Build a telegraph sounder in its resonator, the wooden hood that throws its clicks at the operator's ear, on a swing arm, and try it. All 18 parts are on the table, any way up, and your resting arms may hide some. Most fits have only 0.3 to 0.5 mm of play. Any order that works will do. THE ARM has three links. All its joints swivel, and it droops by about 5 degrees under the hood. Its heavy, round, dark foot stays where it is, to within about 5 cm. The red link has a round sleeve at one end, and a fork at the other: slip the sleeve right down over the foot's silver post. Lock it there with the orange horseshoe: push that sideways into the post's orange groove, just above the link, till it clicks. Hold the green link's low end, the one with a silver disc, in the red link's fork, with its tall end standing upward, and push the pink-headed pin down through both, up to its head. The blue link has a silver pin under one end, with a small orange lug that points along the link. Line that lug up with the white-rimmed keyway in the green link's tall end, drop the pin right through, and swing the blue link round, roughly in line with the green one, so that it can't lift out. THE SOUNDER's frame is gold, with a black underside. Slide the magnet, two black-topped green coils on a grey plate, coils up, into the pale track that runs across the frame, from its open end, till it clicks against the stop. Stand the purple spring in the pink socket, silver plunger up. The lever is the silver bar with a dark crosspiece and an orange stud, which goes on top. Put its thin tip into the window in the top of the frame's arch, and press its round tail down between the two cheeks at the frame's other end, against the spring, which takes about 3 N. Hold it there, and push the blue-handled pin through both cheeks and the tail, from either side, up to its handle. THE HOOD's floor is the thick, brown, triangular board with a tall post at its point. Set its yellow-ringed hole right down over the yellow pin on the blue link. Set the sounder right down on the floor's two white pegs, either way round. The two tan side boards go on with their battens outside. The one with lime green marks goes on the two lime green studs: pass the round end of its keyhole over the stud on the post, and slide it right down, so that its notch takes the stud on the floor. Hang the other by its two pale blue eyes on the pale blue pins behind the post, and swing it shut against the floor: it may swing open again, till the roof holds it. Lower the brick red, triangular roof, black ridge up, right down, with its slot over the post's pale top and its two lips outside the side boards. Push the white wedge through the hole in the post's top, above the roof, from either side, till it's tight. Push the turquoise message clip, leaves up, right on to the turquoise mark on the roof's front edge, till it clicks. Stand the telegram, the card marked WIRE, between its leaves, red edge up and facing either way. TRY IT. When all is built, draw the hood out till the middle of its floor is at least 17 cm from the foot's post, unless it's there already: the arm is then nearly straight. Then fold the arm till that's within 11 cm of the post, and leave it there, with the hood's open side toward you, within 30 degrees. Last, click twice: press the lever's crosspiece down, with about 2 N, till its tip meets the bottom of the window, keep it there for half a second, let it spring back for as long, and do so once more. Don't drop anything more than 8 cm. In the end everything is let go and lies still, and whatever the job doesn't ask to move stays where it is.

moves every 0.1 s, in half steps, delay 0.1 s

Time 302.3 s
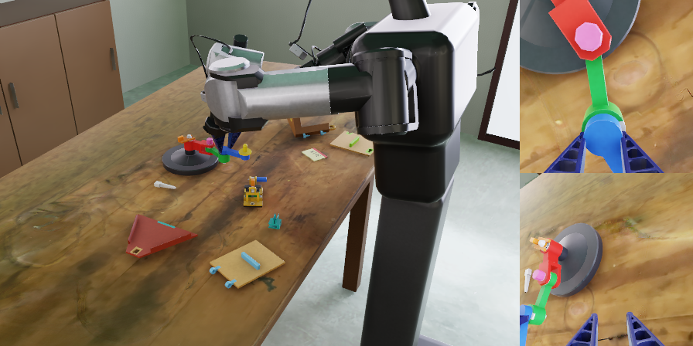C531 R509658619414551503535554576022e633614634 L475678575485595526584498555026e486602494

L512504510498516499490
L510502509500512500490
L510502509501514498490
L510502509499516498490
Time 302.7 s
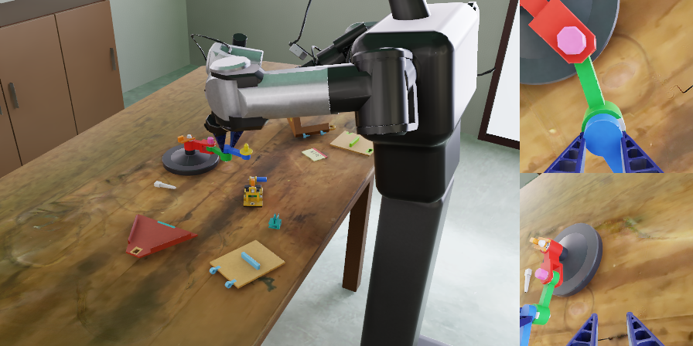C531 R509658619414551503535554576022e633614634 L477678577488595528589498545026e487602496

L510502509498512499490
L509502511498512499490
L509504511499516498490
L508504509501514498490
